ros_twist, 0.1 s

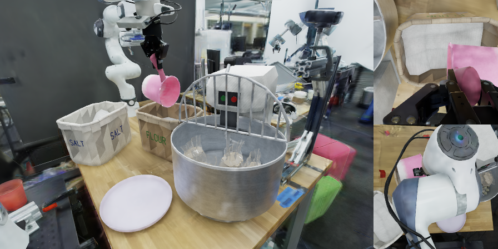R 585 184 432, 12 12 -99, -24 97 8, 22. Camera 218 -506 508, 54 74 -40, 80 -60 -4

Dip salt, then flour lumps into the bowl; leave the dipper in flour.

twist: {linear: {x: -0.028, y: 0.013, z: -0.149}, angular: {x: 0.02, y: -0.25, z: -0.03}}
gripper: {position: 0.000}
